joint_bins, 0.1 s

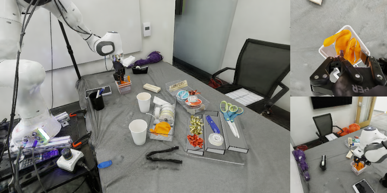R joints 59 26 -33 -126 24 146 -128, 497 233 99, 0 -1 -100, -70 -71 1, 51. Camera 250 -729 623, 34 75 -57, 89 -44 -6

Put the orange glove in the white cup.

128 128 128 128 128 128 128 145
